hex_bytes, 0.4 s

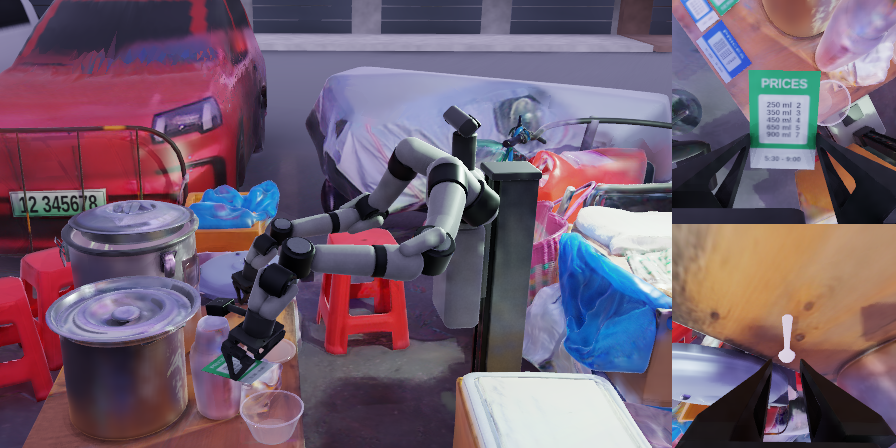R -266 947 1954, -26 94 22, -66 -1 -75, 33. L -173 745 1244, -28 95 15, 46 0 89, 79. Base. Camera 999, 0 34 94, 100 0 0

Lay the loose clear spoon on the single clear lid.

7DB8058178218078159FE800800800800800800324800800800
